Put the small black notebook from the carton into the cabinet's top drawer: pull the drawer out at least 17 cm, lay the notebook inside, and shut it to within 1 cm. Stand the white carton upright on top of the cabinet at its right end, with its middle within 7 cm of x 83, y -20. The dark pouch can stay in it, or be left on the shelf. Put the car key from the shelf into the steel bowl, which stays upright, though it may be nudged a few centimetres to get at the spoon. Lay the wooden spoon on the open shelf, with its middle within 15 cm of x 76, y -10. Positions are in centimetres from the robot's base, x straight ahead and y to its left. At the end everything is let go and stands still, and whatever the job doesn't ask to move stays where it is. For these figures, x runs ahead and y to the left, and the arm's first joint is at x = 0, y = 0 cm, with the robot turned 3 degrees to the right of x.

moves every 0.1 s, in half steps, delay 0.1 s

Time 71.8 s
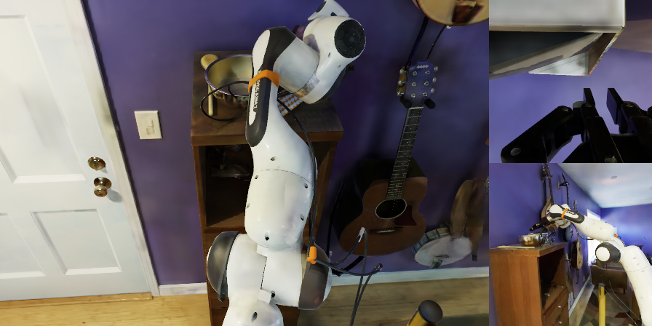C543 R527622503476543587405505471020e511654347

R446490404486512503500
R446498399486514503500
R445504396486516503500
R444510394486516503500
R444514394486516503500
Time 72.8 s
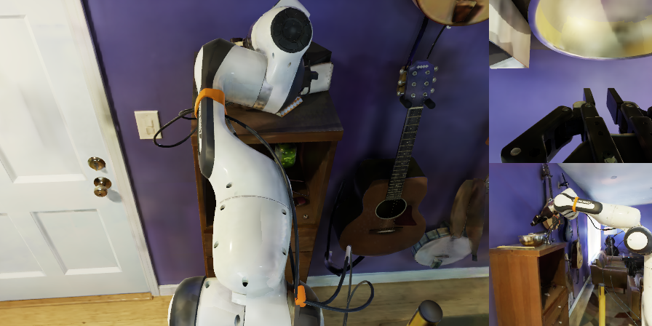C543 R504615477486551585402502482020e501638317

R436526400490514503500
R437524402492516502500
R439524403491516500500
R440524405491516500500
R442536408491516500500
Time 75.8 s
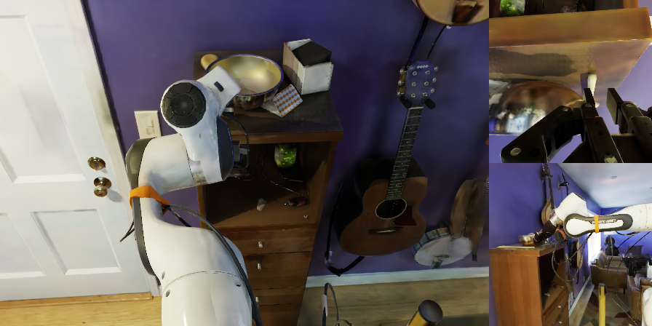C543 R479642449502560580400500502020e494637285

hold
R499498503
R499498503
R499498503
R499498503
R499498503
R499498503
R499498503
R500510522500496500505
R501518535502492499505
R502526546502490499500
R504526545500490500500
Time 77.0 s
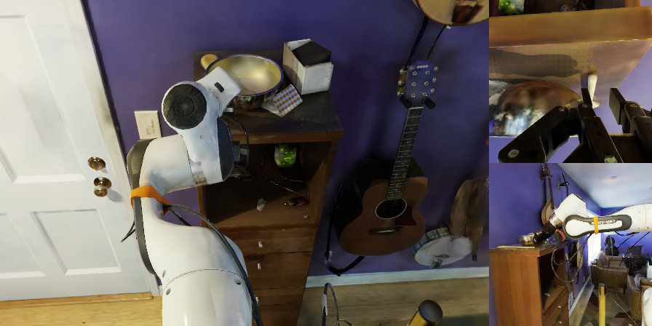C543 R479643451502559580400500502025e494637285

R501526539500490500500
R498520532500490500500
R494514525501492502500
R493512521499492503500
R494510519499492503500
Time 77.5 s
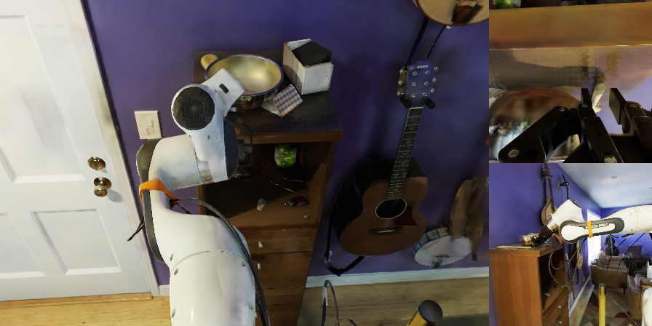C543 R480647457500559581400501500025e494636290

R494512519498492501500
R494512519498494501500
R494510514498494501500
R493506512500494500500
R494502510500494500500
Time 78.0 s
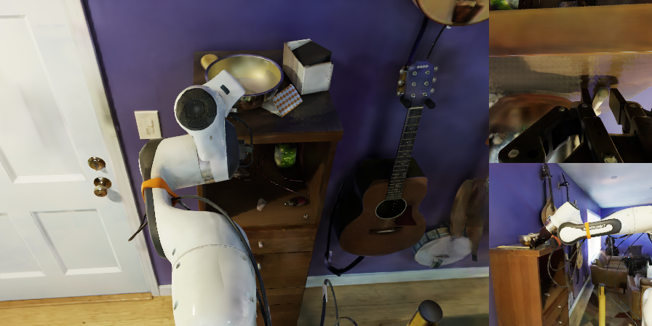C543 R480649459500559581400501499025e495636292

R495502507
R495502507
R494502505498494501475
R494502505498494501475
R495502504498496501478
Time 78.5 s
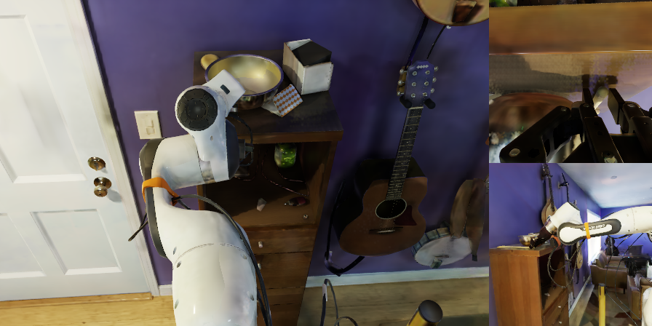C543 R480649459499559581400501498018e495636293

R498502505498498501487
R499502503498500501489
R498502501498500501489
R499502498498500501489
hold
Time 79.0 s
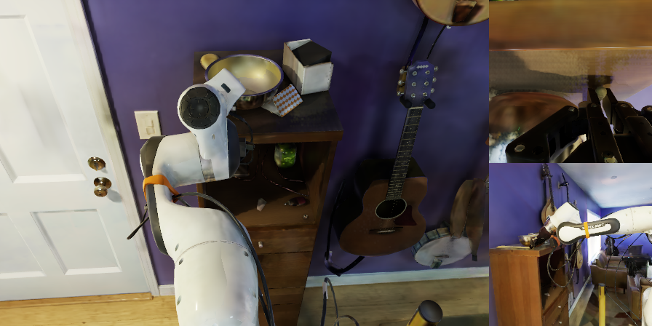C543 R480649460497559581400500496011e495636293

hold
hold
hold
hold
hold
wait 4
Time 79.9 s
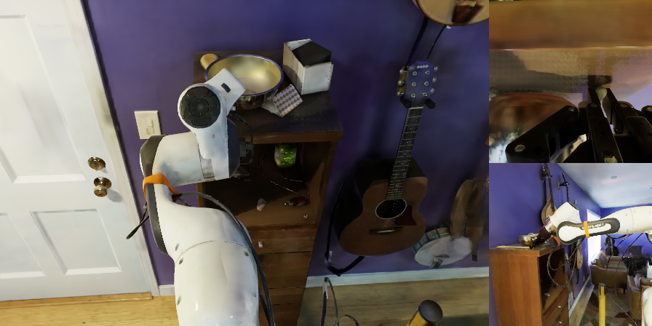C543 R480649460497559581400500496011e495636294

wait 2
R480480490501504497490
R458458478502506495490
R438446468503514488490
R430436461505520482490
R431432458507526479490
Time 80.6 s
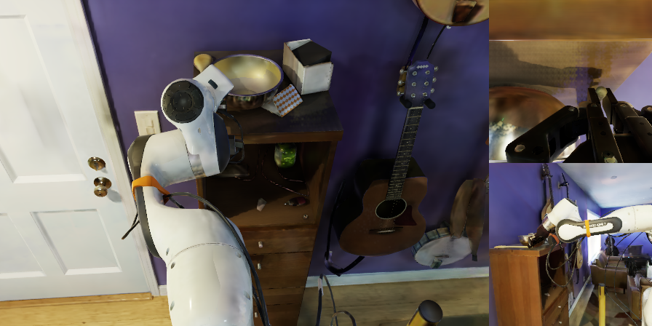C543 R473647457500561579400504497011e494636293

R456444470508522485490
R460446473510524484490
R463446474509526482490
R451442468509528478490
R458450478510522484490
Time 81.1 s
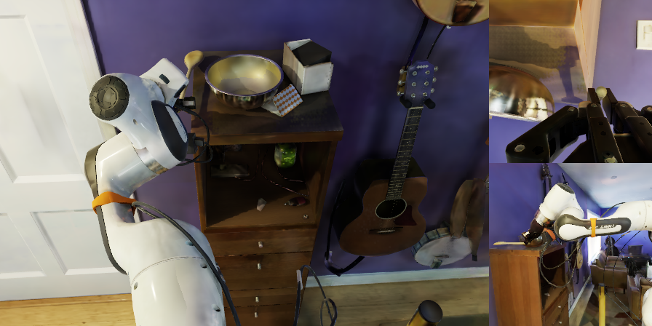C543 R461640449517560578402516509011e489637291

R457452472512522483490
R459458467512524479490
R457460461511526477490
R450468449518528482490
R454474442525528488490
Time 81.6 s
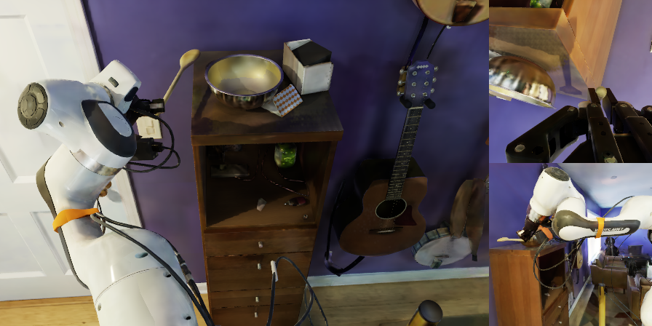C543 R451635439535555576407529522011e484638290

R464482440531528490490
R477492429532528489490
R486502422533528486490
R492512415533528486490e463526420
R500508436530522488490e470522434
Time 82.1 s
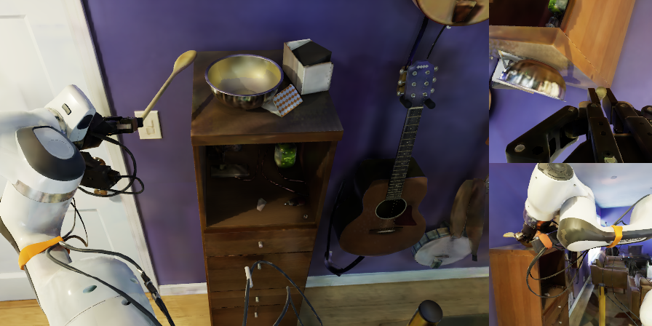C543 R443636426549545575413531539011e479640284

R502514437530522488490
R503520434530522488490
R501526424531524487490
R500518440527518487490
R504524440531520485490
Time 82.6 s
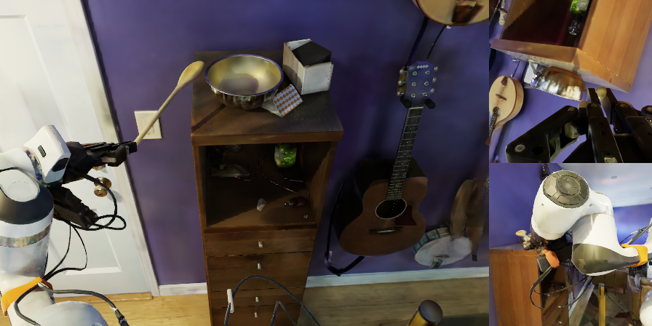C543 R441641412561534572421530553011e475644273

R513530440533522486490
R516540437535524485490
R522550440531524491490
R528556444527524496490
R535560449523524502490
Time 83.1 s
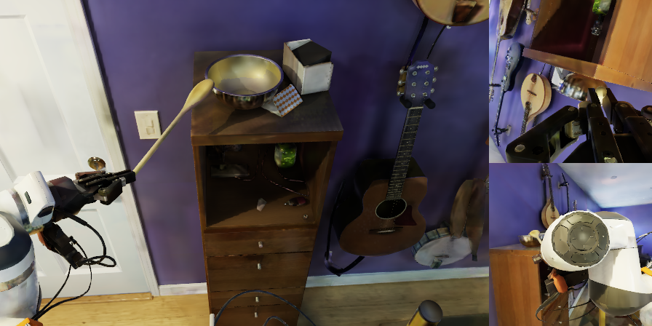C543 R443650399572523566430526567011e471649264

R528546466517518503490
R532550473516516506490
R536558478517516507490
R542572477516518510490
R531558482514514506490
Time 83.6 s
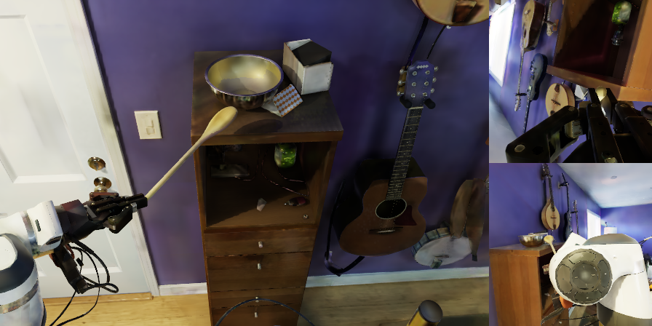C543 R450661392579523557439520576011e469652259

R534560488516514506490
R536564491516516506490
R544574494517518507490
R535558499513514505490
R538558510512510503490e479518488
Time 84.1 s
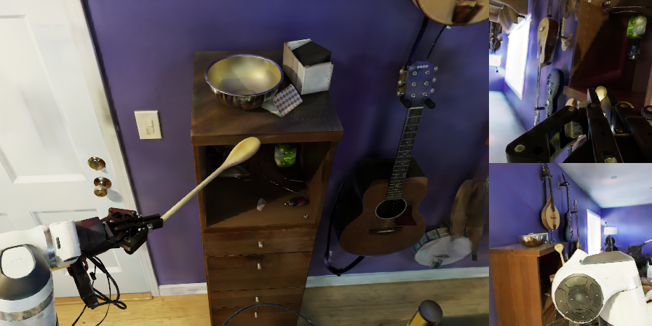C543 R457673389583526550446513583011e469654257

R541560520511506504490e480516490
R547570528511504504490
R535556530512500501490
R536554542508490498490
R535556554503482496490
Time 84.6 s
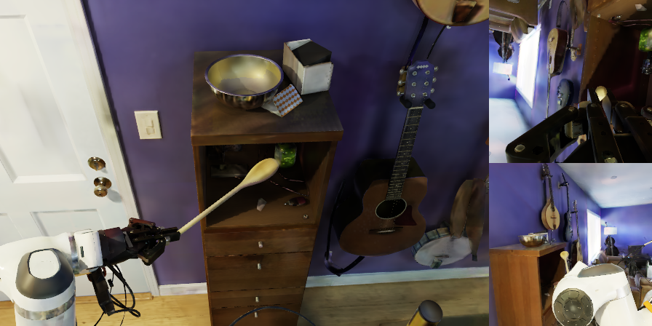C543 R465685390585529545450512586011e468654257

R541560565501476493490
R535542554501478493490
R533542559501476493490
R531542567499474494490
R531550578496470493490
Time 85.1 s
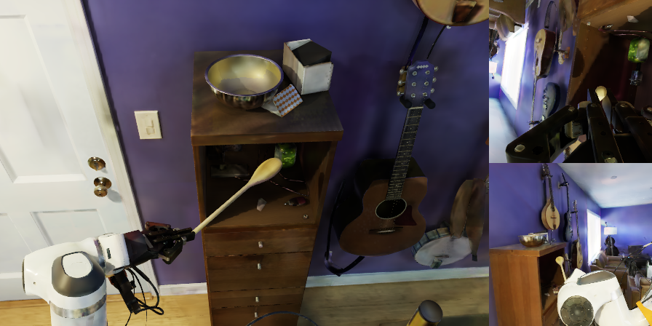C543 R471695398581529552443516581011e469654257

R524542564497476495490
R526548567496476495490
R525550574494474496490
R529558586493472495490
R523550571494478496490
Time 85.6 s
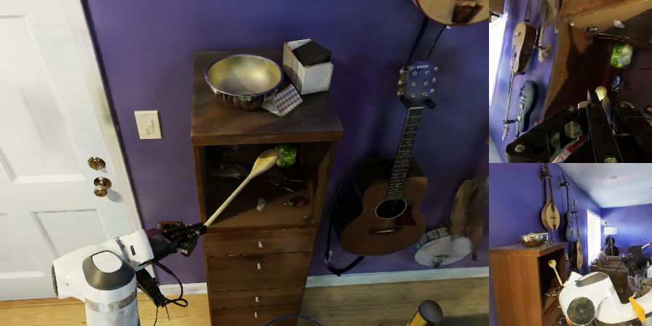C543 R477702408574529560434521572011e469652260

R525554570495478498490
R523556574495476498490
R528562580492472497490
R522554563493478499490
R524558564492478502490
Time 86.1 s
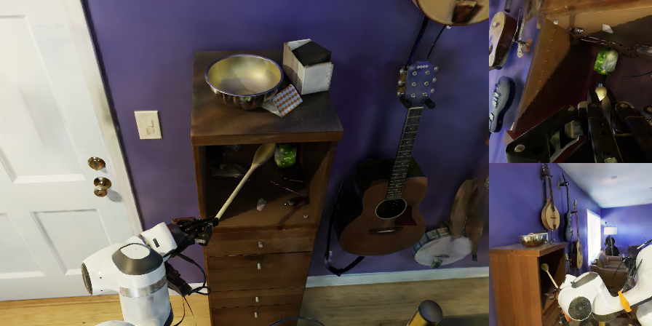C543 R484710420568529567427528562011e467648269

R522560567491476504490
R528566575489472505490
R523558560490478507490
R524560562488478512490
R519560566486476518490
